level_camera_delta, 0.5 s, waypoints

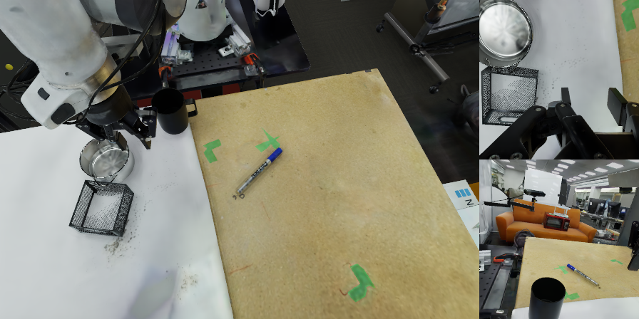R -205 514 297, 7 100 -1, 100 -7 3, 44. Camera 717, 0 89 45, 100 1 0

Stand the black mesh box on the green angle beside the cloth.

R436622417502516507499
